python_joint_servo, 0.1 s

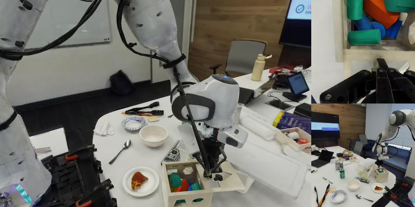R joints -5 37 -15 -120 19 154 -11, 525 -209 145, -2 0 -100, 41 91 -1, 0. Camera 137 -514 651, 46 76 -45, 86 -51 0
arm.servo_j([-0.084, 0.638, -0.270, -2.100, 0.332, 2.681, -0.200])
arm.gripper.move(0.000)

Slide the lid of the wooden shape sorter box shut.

arm.servo_j([-0.108, 0.672, -0.246, -2.078, 0.358, 2.709, -0.213])
